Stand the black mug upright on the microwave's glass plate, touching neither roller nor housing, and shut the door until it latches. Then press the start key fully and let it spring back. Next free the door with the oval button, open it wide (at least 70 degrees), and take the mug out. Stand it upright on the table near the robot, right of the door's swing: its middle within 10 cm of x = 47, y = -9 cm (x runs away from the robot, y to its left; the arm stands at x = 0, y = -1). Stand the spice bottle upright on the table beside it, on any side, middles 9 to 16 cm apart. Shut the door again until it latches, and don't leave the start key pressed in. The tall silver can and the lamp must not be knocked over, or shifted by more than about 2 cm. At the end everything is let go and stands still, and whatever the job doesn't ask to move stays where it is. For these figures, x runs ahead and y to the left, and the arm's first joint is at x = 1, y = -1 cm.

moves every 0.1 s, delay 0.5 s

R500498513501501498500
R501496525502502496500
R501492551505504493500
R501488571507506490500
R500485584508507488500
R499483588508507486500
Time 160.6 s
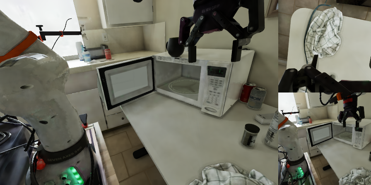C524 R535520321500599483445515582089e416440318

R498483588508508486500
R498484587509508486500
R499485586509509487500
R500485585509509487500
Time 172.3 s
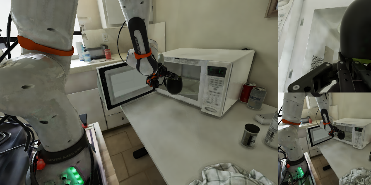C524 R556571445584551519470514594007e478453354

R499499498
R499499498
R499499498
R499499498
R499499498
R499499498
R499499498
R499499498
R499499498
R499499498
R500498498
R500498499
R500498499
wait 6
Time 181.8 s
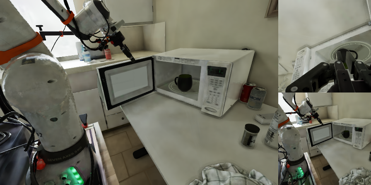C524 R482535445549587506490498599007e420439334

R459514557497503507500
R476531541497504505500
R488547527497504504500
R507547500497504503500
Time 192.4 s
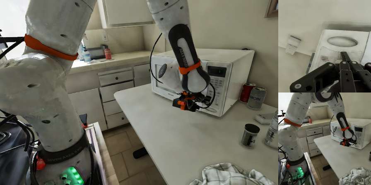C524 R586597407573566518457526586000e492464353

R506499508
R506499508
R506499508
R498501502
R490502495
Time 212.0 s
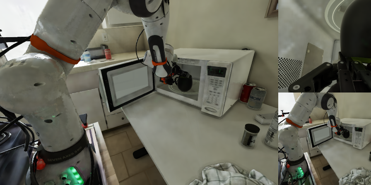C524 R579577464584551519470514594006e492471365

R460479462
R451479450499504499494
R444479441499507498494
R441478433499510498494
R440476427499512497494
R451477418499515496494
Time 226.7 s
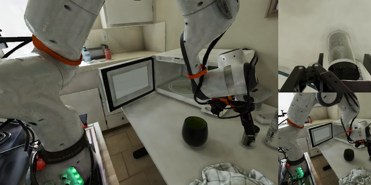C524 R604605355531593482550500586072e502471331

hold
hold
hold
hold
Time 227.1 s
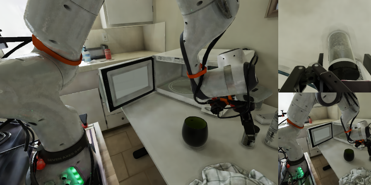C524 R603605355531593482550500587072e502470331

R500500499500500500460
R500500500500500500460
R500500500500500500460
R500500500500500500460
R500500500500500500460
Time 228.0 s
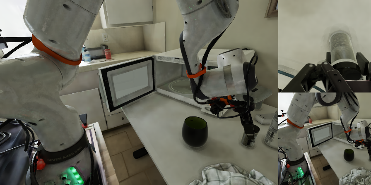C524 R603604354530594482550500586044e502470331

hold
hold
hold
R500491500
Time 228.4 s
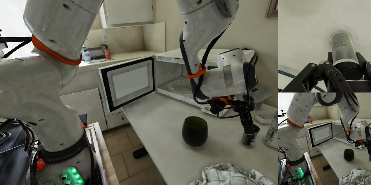C524 R603604354531593482550500586044e501469331

R500481500
R488476502
R475473504
R456478506
R443484508
R441489508
R444492508
R459500506
R473507505
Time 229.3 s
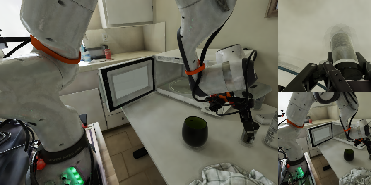C524 R599600355531593482550500586044e498466330

R488510504
R498511503e504504511
R503510504e506506510
R506511505
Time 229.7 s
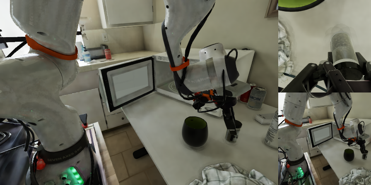C524 R582600357529594481550502586044e492459331

R506509507
R507507506
R509504506
R509502506
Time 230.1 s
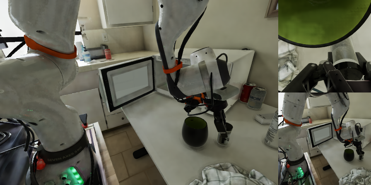C524 R578603356529594481551502586044e491458332

R509502506
R509502506
R509502506
R508502504
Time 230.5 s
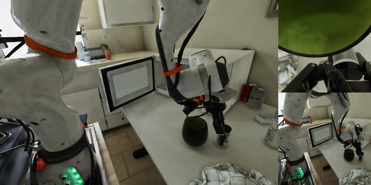C524 R577604356529594481551502586044e491459334

R506502503
R503502501
hold
R499502500
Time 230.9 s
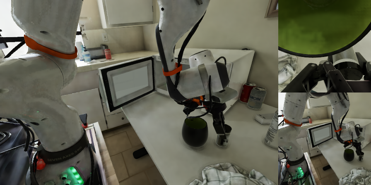C524 R578604357530594482550501586044e492459334

R498502500
R498502500
R498502500500500500524
R498502500500500500524
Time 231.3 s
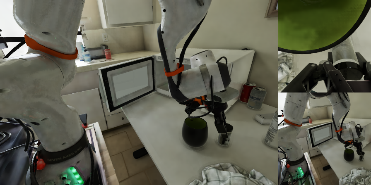C524 R580605358531593482550500586044e492460334

R498502500500500500524
R499501500500500500517
R500498499500500500508
R501496499
R502495499
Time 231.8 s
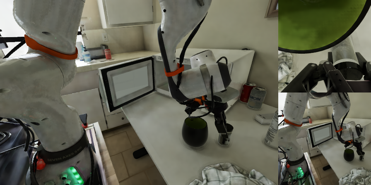C524 R580605358531593482550500586051e492460334

R501496499
R500496499
R499497499
R499497499
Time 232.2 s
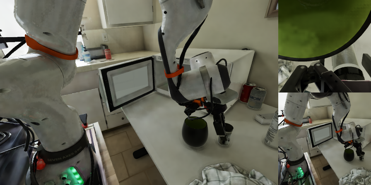C524 R580606358530594482550500586068e493460334

R499497499
R498485500
R497473500
R494456501
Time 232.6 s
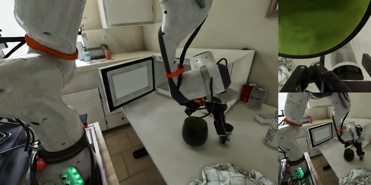C524 R580606358531593482550500586068e493460334

R489443500
R478437504498498502500
R469435509498497503500
R453440521498494504489
R441446531498492505489
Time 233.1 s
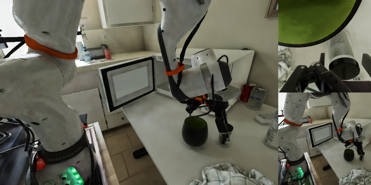C524 R582598360532593484550498586068e488456334

R433450537498491506483
R430453539497491506492
R430453539497490505485
R431453539497490504492
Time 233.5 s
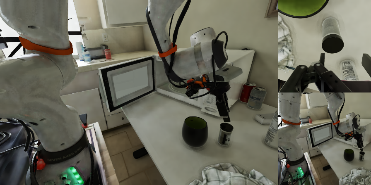C524 R579582364533593486548496587066e477449334

R431455539497490504485
R431457539497490503492
R430461540498489503486
R429464541498489502493
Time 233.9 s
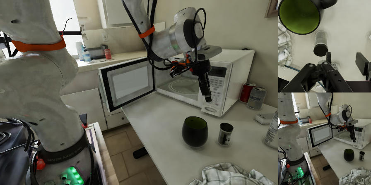C524 R563567380530595490540497592047e459441337

R428469541498489502489
R428472541497489501494
R427477541497489500492
R426480541497489500500
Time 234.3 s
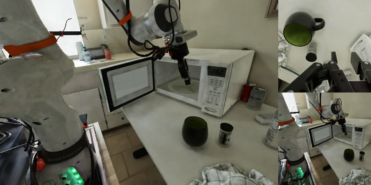C524 R545553395530595493530498595032e440438339

R426484542498490499492
R426486542498491499495
R427487542498492499492
R427486543498492499500
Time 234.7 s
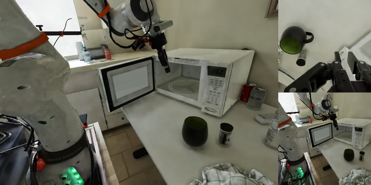C524 R525544411531595496519498598021e426438336

R428484546498492499492
R428484548498492499495
R429486550497493500493
R430488551497493500500
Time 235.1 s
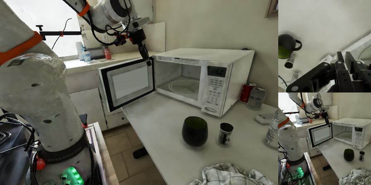C524 R501538428535594500505498600010e416440333

R433494555497496502500
R435499559497498504500
R443506557497500506500
R451510555497501507500
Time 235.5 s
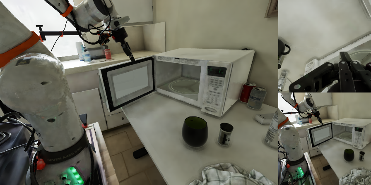C524 R480533442538592504494498600002e413440332

R468527542497502508500
R480542530498502508500
R498547509498502508500
R510545492498502507500
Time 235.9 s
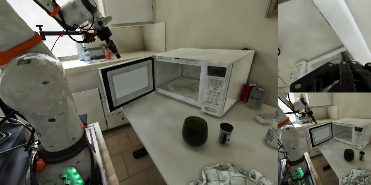C524 R460532457540591506489499599000e419440338

R526530472499502505500
R539516454
R551504440e427502459
R562496430501500496500e425504453
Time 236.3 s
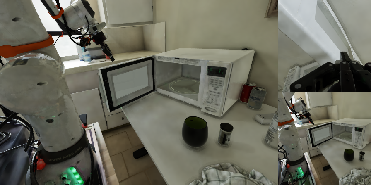C524 R455542463537593504490500600000e431439346

R567492428501499495500
R568492430501499495500
R569494437501499496500
R570498444
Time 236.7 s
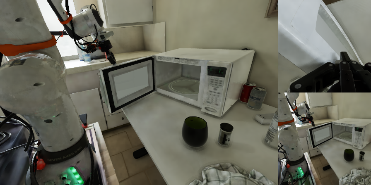C524 R465550453530596502492501600000e428439343

R572501453
R575502461
R580503470
R584504477
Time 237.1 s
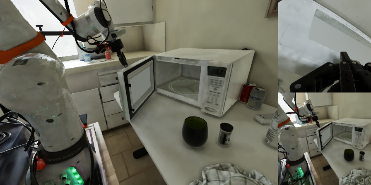C524 R484548436534594502492501600000e418440336

R584506488
R584507498499498503500
R580507508499498503500
R577508515500498504500
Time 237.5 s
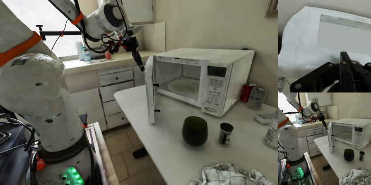C524 R507546422535593503493499600000e418439334

R572508520500498504500
R570508523500498504500
R561508523500498503500
R553508522499499503500
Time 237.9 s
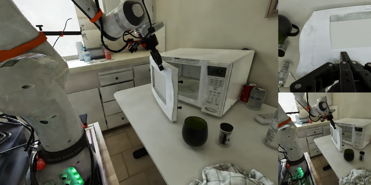C524 R530546417537593502493500600000e430438338

R542508522499500503500
R534507522498500503500
R528506522498501503500
R524506520498501503500
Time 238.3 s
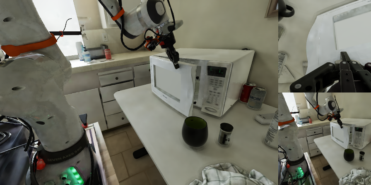C524 R549546420537593504492499600000e447439342

R520506519499501503500
R520504521
R521503522
R522503523
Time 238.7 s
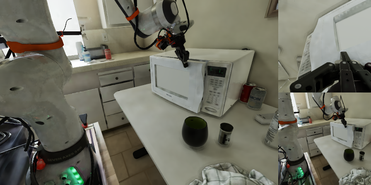C524 R560547425536593504490499600000e459442344

R522503524
R522503525
R520503524
R500500500500500500500
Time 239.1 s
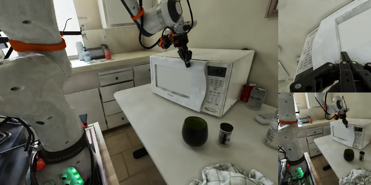C524 R562547427534594502491502600000e463444345

hold
hold
hold
R490494494
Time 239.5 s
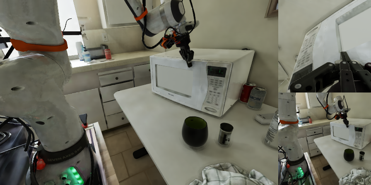C524 R564548428534594501491502600000e466445345

R481489487
R467475477501500500522
R454464467500500500522
R455457466499499500540
R460454467498499499540
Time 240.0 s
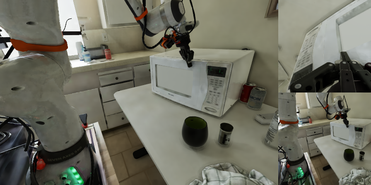C524 R564548428533594501491502600000e464444345

R470463472497500500540
R477474477497500501540
R485488483497500502540
R490498488498499503538
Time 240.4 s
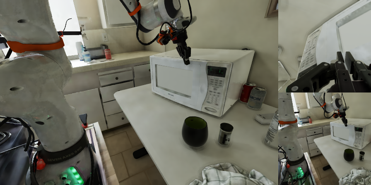C524 R555537423534594504491499600027e452440342

R493504491498499504528
R495505493498499504519
R495504494498500503509
R495504495498500503500
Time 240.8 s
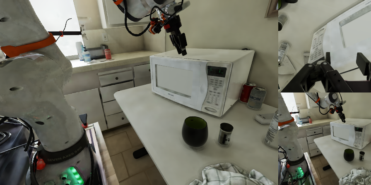C524 R550528419537593503491500600060e440438340

R496503496
R497501498
hold
hold
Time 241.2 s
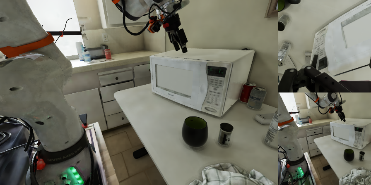C524 R549528417536593502491501600089e438438340

hold
hold
hold
hold
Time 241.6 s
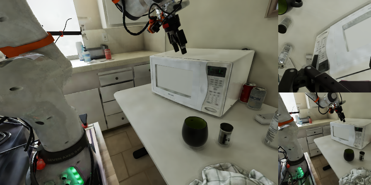C524 R548529416534594501491502600089e438438340

hold
hold
hold
hold
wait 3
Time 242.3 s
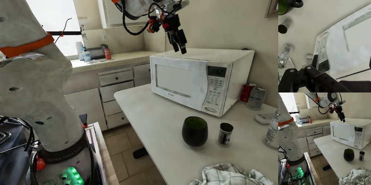C524 R548529416534594501491502600089e438438340

hold
hold
hold
hold
